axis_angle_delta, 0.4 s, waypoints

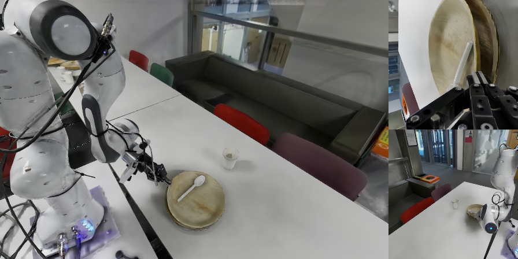R 322 -83 81, 41 -73 -55, -32 45 -83, 3. Camera 100 -523 765, 48 61 -63, 80 -60 3

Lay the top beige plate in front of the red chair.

position: 1.8 1.8 5.7; rotation: -0.82 -0.51 0.24 4.6; gripper: 0.0
